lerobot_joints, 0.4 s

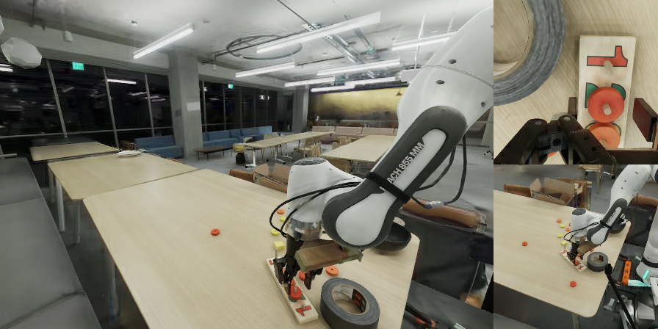R joints -2 -1 24 -150 -1 151 52, 408 166 42, 1 1 -100, 48 88 1, 52. Camera 201 562 488, 68 -69 -25, -71 -70 -1
{"j1.pos": -2.1, "j2.pos": -0.8, "j3.pos": 23.9, "j4.pos": -149.7, "j5.pos": -0.9, "j6.pos": 150.6, "j7.pos": 51.5, "grip.pos": 62}

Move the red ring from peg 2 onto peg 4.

{"j1.pos": -2.3, "j2.pos": 2.4, "j3.pos": 23.7, "j4.pos": -148.8, "j5.pos": -4.5, "j6.pos": 152.3, "j7.pos": 54.1, "grip.pos": 61}
